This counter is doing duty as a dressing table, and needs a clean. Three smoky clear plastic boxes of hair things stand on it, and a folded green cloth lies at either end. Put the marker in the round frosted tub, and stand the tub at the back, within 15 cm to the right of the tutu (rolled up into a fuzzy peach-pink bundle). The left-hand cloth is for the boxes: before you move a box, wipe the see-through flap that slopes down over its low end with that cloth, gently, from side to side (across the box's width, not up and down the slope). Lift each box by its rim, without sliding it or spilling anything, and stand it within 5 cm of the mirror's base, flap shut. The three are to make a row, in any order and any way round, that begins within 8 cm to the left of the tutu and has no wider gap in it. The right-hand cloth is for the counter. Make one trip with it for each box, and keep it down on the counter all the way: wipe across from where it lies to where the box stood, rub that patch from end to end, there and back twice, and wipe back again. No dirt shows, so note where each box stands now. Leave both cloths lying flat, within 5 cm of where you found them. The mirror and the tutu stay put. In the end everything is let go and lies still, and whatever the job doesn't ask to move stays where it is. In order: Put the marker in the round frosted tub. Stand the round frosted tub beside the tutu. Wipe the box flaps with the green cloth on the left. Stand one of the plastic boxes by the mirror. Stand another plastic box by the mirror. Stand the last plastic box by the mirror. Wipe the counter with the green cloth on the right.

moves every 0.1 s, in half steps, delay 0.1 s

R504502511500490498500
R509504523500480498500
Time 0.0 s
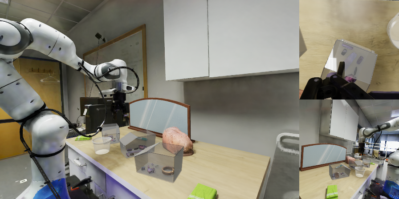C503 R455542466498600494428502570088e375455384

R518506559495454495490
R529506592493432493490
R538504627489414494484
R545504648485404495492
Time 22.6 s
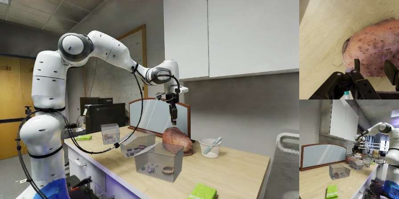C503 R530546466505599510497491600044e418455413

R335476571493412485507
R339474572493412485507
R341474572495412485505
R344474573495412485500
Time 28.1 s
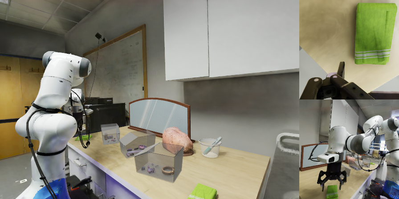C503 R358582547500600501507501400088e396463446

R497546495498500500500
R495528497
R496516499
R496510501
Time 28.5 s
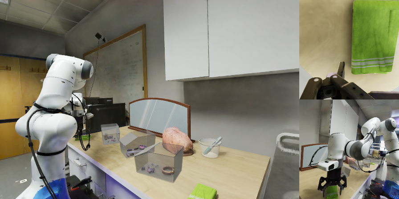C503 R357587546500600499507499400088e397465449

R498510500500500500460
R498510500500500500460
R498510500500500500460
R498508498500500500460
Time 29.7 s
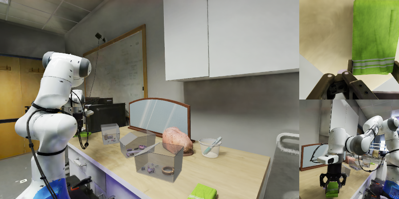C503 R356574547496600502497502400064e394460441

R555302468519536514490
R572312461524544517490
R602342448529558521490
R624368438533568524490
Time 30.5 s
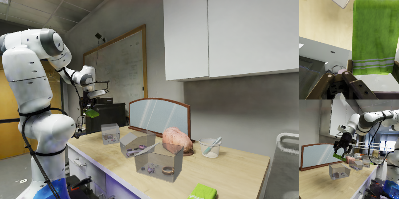C503 R386533541481590540433518428064e383452400

R650532404523576544490
R635552405519568543490
R597560417511546532490
R563560430506526521490
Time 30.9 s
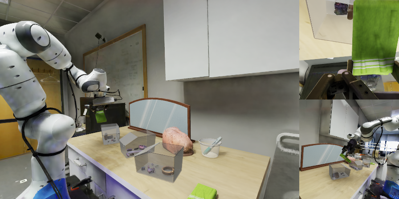C503 R408538530480581555409506458064e381453389

R524536458504510511490
R502514479
R492498491
R489490496505496497490
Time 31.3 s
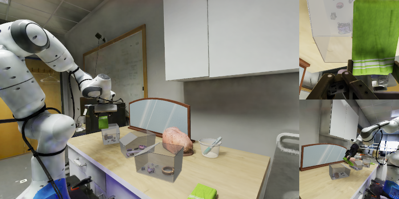C503 R414545523479580557405498467064e382453386

R491490498505496497490
R493492497504496497490
R495496497
hold
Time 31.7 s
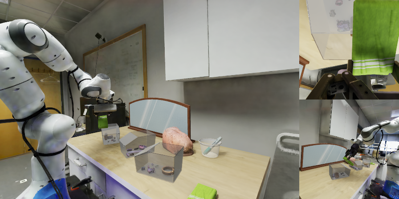C503 R413544523479578558406500466064e382454385

hold
hold
hold
R504500501
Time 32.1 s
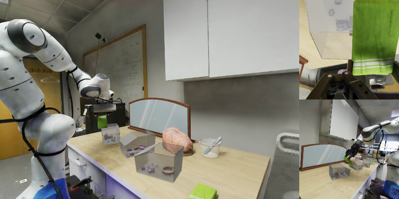C503 R412544523479579558406500465064e381454385

R506500501
R504500501
hold
hold
hold
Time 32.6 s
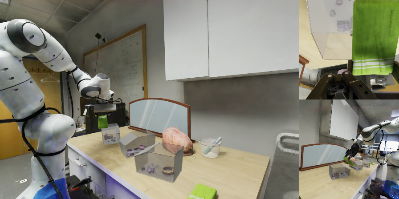C503 R413544523479579558406500466064e381454385

hold
R503504505502502502490
R506508511
R503524516502504502490
R502542520
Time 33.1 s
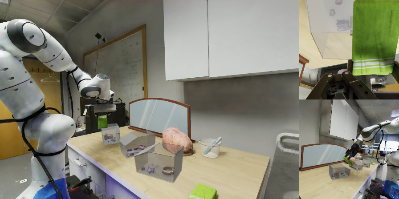C503 R413544523479578559406500466064e381454385

R501552522500500498490
R499556523
R507544523498496498490
R517532525
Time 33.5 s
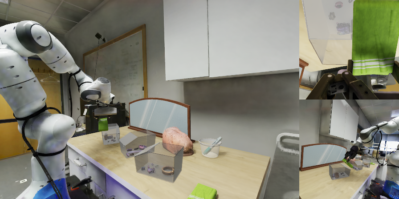C503 R413550524478578559406499466064e383452390

R533516530
R544508534
R552506534
R554508534
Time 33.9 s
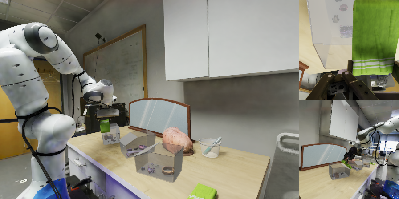C503 R417552526478578558406499465064e386451394

R556508533
R556508533
R556508533
R556510531
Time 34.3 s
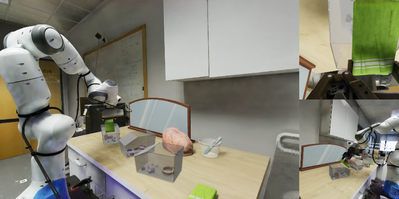C503 R425553530479578559406500466064e390451400

R557510531
R559510531
R555508529
R553506528498498498490
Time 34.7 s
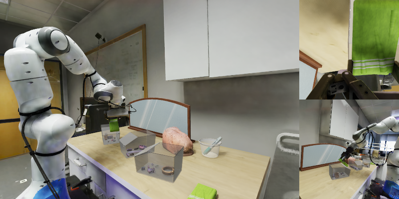C503 R432553533479578560406500466064e393451404

R531504520
R513504514500500498490
R489504504
R473504495
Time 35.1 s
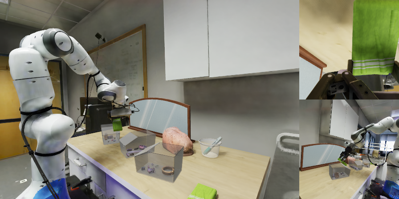C503 R436552535479577560406500467064e394451407

R457506490
R446506485
R439506480
R438504476
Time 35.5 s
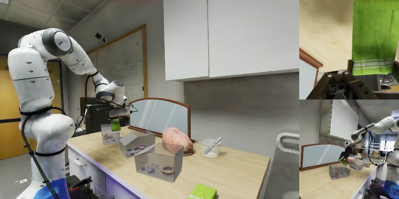C503 R431553535478578559406500465064e393451406

R437504472
R439504472498506500490
R441504471498508500490
R441502471498508500490
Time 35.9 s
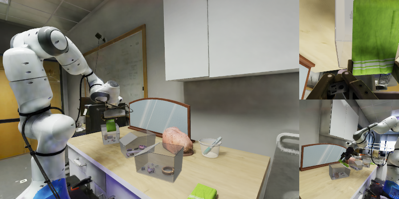C503 R422554532478578559407500464064e390451402

R439502470498506500490
R436500468498502500490
R442488459496498499490
R451474451495496497490
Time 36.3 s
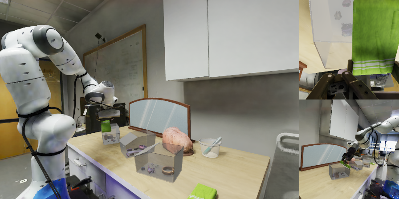C503 R415554530477578558407500463064e388451398

R474458426491492494490
R496446403485490489490
R534454366480488482490
R563464340479486476490
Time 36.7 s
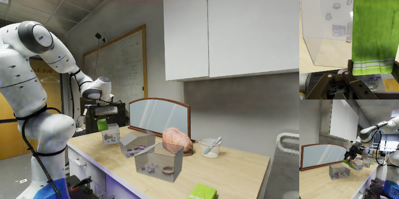C503 R412549522476582552410502456064e382453388

R584480321476484474490
R590490314474482473490
R593496315474480473490
R593498319474476473490
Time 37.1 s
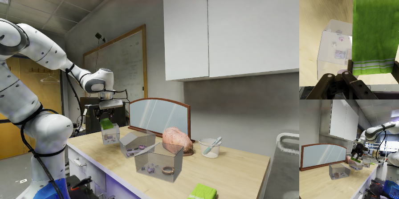C503 R425546497483591538416507447064e372459375

R595498325476474474490
R593496330476472474490
R594496333475472477490
R593494338475470477490
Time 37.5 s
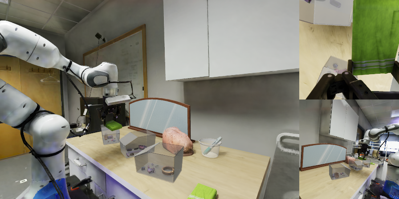C503 R442545468493597521426509433064e363465369

R595496346475470479490
R596496351475470479490
R594506360476470481490
R593512368478472482490
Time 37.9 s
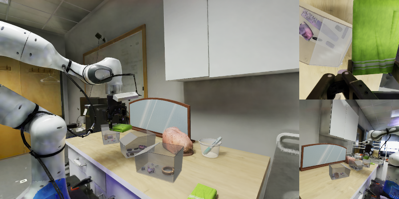C503 R457546444502600507437507422064e359467369

R582532383479474486490
R572550395481478490490
R548562425487484497490
R528568449492490502490
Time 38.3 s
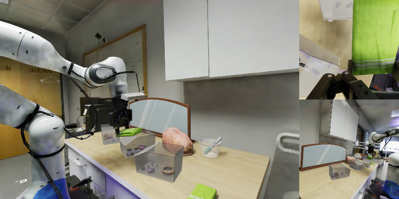C503 R466549428507600498445502416064e358467370

R517550476496492501490
R514532491
R515516501
R513510503
